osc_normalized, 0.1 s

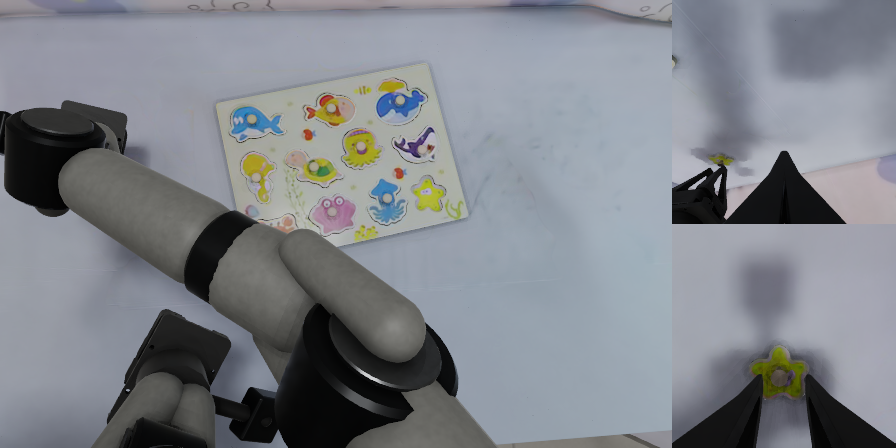R 459 207 31, 7 33 -94, 98 -17 1, 31. L 236 92 111, 18 29 -94, -87 49 -1, 0. Camera 292 -55 620, 14 -6 -99, -5 -100 6

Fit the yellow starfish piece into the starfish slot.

[0.003, 0.000, -0.014, 0.000, 0.000, 0.000, 0.29, 0.000, 0.000, 0.000, 0.000, 0.000, 0.000, 1.00]
